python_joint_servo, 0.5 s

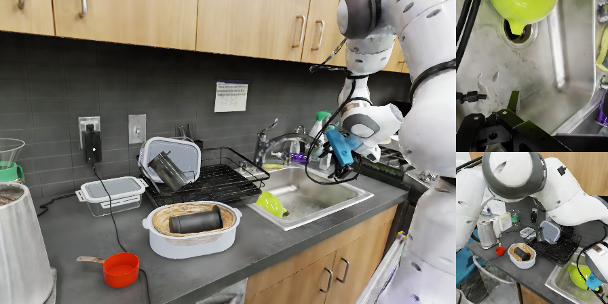R joints -31 38 -28 -113 102 144 -24, 405 -549 245, 62 -20 -76, 68 -35 64, 88. Camera 29 532 615, 60 -74 -30, -76 -65 8
arm.servo_j([-0.539, 0.656, -0.488, -1.969, 1.772, 2.513, -0.418])
arm.gripper.move(0.088)

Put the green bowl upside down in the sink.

arm.servo_j([-0.523, 0.587, -0.501, -2.044, 1.746, 2.505, -0.384])
